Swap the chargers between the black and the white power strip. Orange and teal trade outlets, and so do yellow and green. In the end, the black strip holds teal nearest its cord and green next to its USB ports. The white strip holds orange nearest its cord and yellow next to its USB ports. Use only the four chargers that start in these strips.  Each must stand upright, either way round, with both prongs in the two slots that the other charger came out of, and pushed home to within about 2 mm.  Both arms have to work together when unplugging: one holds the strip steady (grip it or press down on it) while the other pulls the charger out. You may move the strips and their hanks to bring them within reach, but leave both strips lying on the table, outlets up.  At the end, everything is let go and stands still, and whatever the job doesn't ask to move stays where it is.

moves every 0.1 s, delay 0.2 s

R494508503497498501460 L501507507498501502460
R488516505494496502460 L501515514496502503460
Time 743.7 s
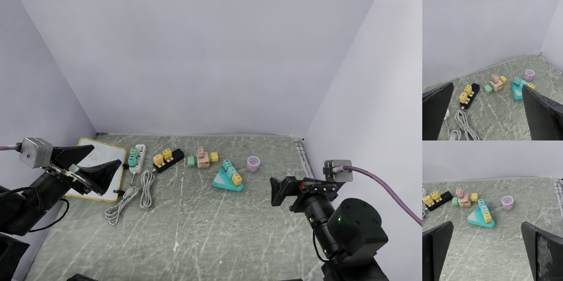C548 R551616326487511599598514511092 L437597330551488585586498449092

R472537512485490506460 L503534533492504507468
R460555518477486509460 L504551548488506510495
R450570522470483512460 L507566561484509513500
R443576522467481513466 L510570565483512515500
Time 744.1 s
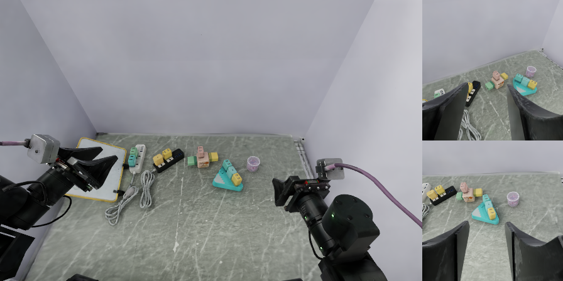C548 R547621328481517597597516516042 L437601335552493585586498448051

R440575519467479515486 L510566564485513515500
R438570518469478517500 L509561561488513515500
R437563518471478519500 L507552559490513515500
R434558519472478520500 L506543559492513514500
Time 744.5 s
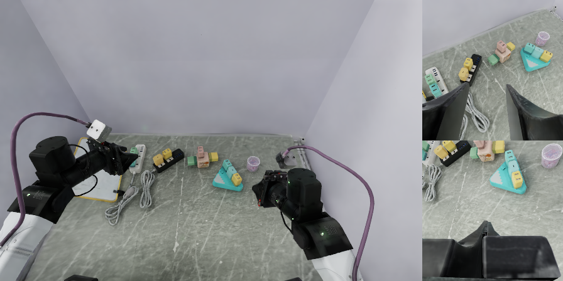C548 R532648336462548579591534523000 L440629357557524578581496442050

R434552519475478520500 L505546560491513515500
R435548519477479520500 L505554559488513515500
R448531516484483517500 L504560558486513515500
R458512515491487515500 L504561557485512515500
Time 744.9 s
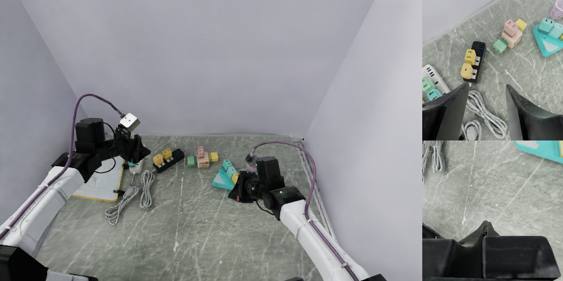C548 R515675342442566548580555521000 L443648378560544567575500434050

R471488513500491513500 L505560553485512514500
R480477511505494511500 L506560548485511514500
R486477507506496508500 L507554536487509511500
R490481505504497506500 L509550524489507509500
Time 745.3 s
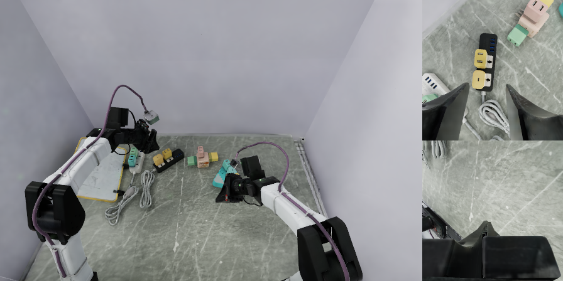C548 R506686344431566530572566519000 L445668400558561554568500427050

R491483505504498505500 L514541510492505506500
R492483505504498505500 L517532506495503503500
R492484505504498504500 L515521503498502502500
R493484504504498504500 L512512505
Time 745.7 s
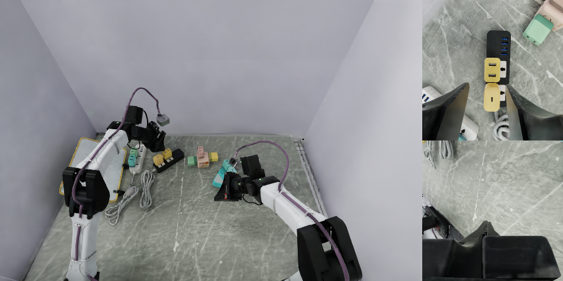C548 R504685345429564530570568521000 L448687410555572543563498423050

R493484504504498504500 L507504506
R493484504504498504500 L504498507
R493484504504498504500 L504496506503500499500
R493484504504498504500 L504495505
